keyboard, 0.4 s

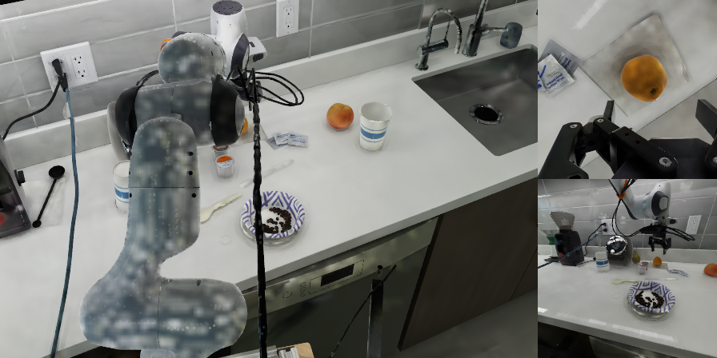R -91 975 1287, 1 98 21, -96 -5 28, 88. Camera 1066, 0 70 71, 100 0 0

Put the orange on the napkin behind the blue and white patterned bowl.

> r19 s4 x1
